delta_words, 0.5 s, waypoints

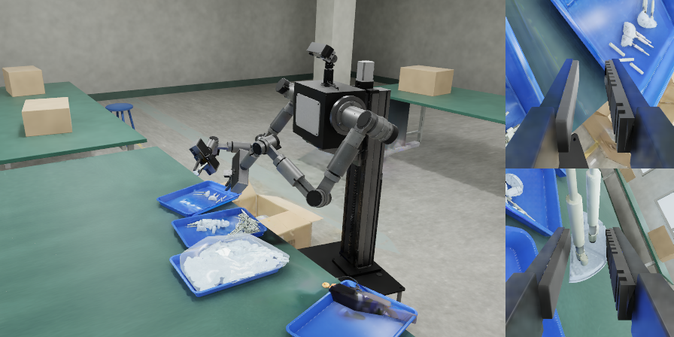R -247 699 1880, -17 19 -97, -55 -83 -6, 19. L -107 724 1760, -42 73 55, 2 -60 80, 15. Camera 864, 0 34 94, 100 0 0

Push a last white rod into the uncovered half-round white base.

R left 2 down 1 away 1 tipaway 0 close 19 L right 78 down 41 near 63 tipnear 33 cw 36 tipleft 6 open 8
